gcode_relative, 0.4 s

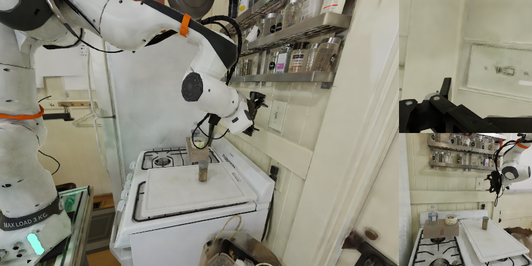R 738 -158 349, 94 15 -32, 31 5 95, 87. Camera 262 -551 470, 45 84 -32, 89 -46 5

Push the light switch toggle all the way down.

G91 G1 X35.0 Y0.9 Z-6.7
